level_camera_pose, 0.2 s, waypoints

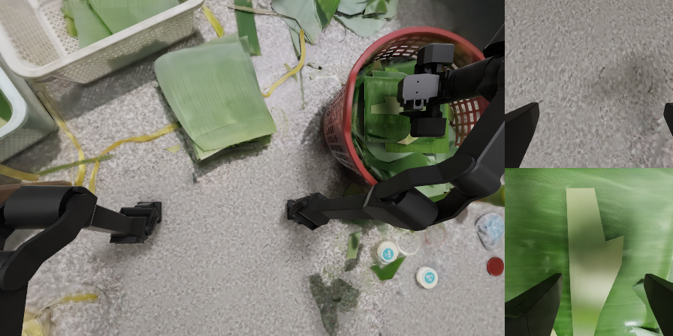R 433 455 175, 8 99 12, 0 -12 99, 56. L -243 376 -470, -2 64 -77, -100 0 2, 86. Camera 673, 12 99 2, 99 -12 0
R608614294508599512500488599056 L439594132498564423400500502086

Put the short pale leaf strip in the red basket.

R612611286511599513509486599057 L439594133
